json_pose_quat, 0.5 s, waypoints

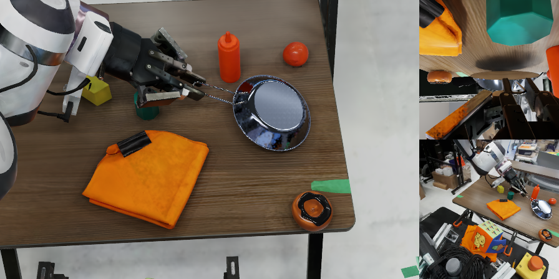R 637 -60 67, -10 -83 -54, 99 -12 1, 22. Camera 88 -87 930, 47 0 -88, 1 -100 0
{"arm": {"position": [0.637, -0.060, 0.067], "rotation": [0.318, 0.659, 0.581, -0.356], "gripper": 0.022}}

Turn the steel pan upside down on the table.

{"arm": {"position": [0.627, -0.050, 0.033], "rotation": [0.261, 0.693, 0.602, -0.299], "gripper": 0.000}}
